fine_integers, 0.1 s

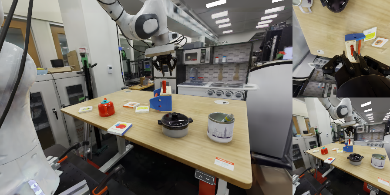R 640 -125 247, 37 2 -93, -20 98 -6, 39. Camera -24 -431 331, 79 55 -28, 55 -83 -8
64006,-12452,24664,-2973,27414,-274,3868

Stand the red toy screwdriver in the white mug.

64033,-9128,24841,-1888,26542,400,3854
